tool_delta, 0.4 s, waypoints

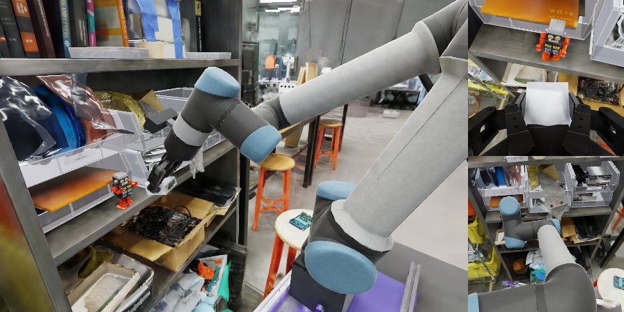R -182 277 517, -54 82 18, 28 -3 96, 50. Camera 769, 0 38 93, 100 0 0

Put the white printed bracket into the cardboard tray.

R412430518498505503460
